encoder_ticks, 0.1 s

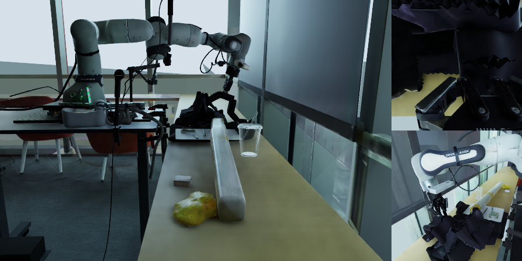R joints 5 87 66 -26 -59 81 28, 672 255 168, -33 0 -95, -1 100 0, 30. Camera 512 -1566 365, 0 98 -22, 100 0 0
2099,3038,2796,1754,1381,2971,2361,30

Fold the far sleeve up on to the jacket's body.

2078,3028,2801,1711,1374,2982,2377,0
